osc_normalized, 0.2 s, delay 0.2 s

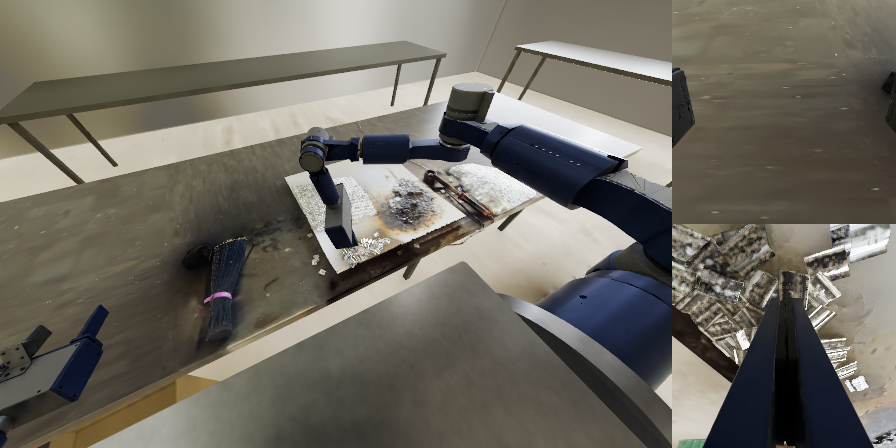R 432 -237 59, -15 -30 -94, 89 -45 0, 0. L 450 398 135, 93 0 -36, -1 -100 -1, 86. Base. Head -25 50. Camera 114 -28 594, 58 -28 -76, -42 -91 0

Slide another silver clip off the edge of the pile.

[-0.001, -0.001, -0.010, 0.000, 0.000, 0.000, 1.00, 0.000, 0.000, 0.000, 0.000, 0.000, 0.000, -1.00, 0.000, 0.000, 0.000, 0.000, 0.000]
